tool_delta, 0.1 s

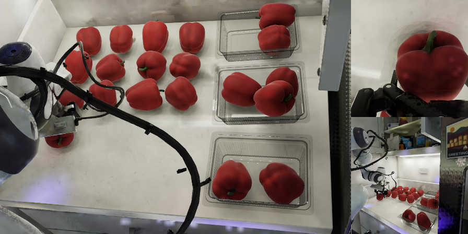R -503 822 591, -22 97 12, -96 -19 -20, 87. Camera 848, -17 80 57, 98 21 0

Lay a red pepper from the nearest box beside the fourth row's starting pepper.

R500502497500500500499
